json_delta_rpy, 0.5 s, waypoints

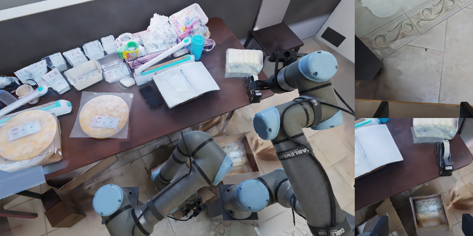R 371 -338 416, 46 0 -89, 0 -100 0, 87. L -15 -82 -337, -34 -9 -93, -55 82 12, 87. Camera -105 16 1074, 47 -1 -88, -3 -100 0

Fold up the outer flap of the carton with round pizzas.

{"left": {"position": {"x": -11.1, "y": -6.9, "z": -18.1}, "rotation": {"roll": -2.1, "pitch": 0.1, "yaw": -2.6}}}
